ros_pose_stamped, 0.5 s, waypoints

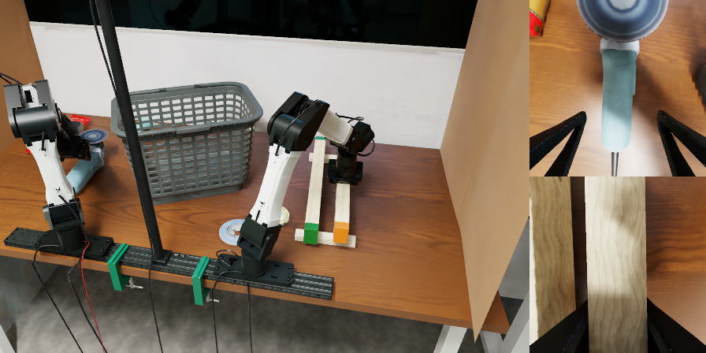R 391 -458 53, 43 0 -90, 1 -100 1, 38. L 301 400 104, 47 4 -88, 10 -99 1, 85. Camera -777 -413 853, 81 14 -56, 18 -98 1
right_pose: {position: {x: 0.3913, y: -0.4577, z: 0.0531}, orientation: {x: 0.975, y: 0.003, z: 0.220, w: 0.002}}
right_gripper: {position: 0.0384}
left_pose: {position: {x: 0.3008, y: 0.4004, z: 0.1039}, orientation: {x: -0.969, y: -0.051, z: -0.243, w: 0.006}}
left_gripper: {position: 0.0850}

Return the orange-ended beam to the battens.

right_pose: {position: {x: 0.3858, y: -0.4610, z: 0.0484}, orientation: {x: 0.976, y: -0.012, z: 0.217, w: -0.001}}
right_gripper: {position: 0.0624}
left_pose: {position: {x: 0.3008, y: 0.4009, z: 0.1040}, orientation: {x: -0.969, y: -0.049, z: -0.242, w: 0.005}}
left_gripper: {position: 0.0857}
